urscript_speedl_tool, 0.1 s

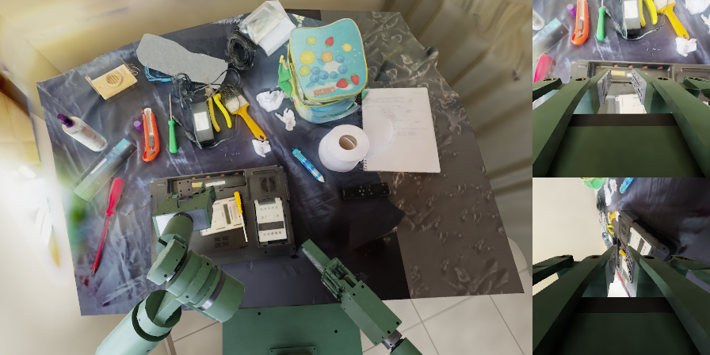R 126 647 20, -57 38 73, 11 91 -39, 14. L -147 671 165, -10 87 49, 98 1 19, 33. Camera 785, 4 96 28, 100 -4 0

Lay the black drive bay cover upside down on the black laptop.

speedl(in_tool([0.000, 0.000, 0.000, 0.00, 0.00, 0.00]), a=5) # right
rq_move(207) # right
speedl(in_tool([0.127, -0.225, -0.118, -0.16, 0.03, 0.14]), a=5) # left
rq_move(151) # left
